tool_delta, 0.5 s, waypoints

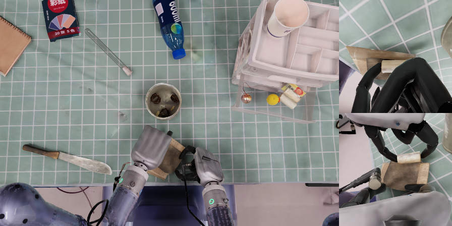R 13 769 -70, -82 57 0, 28 39 88, 36, tips 1 94 120, -12 124 145, -13 78 80, -33 85 79, -50 86 72. L -43 767 -20, 33 93 -16, 45 -1 89, 50, tips 17 89 125, 35 131 145, 29 86 80, 43 86 70, 61 88 61. Camera 801, -2 99 11, 100 2 0

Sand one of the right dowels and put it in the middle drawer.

R494500500500498501508t500500500i500500500 L478492510501499500450t500500501i500499500l500500500
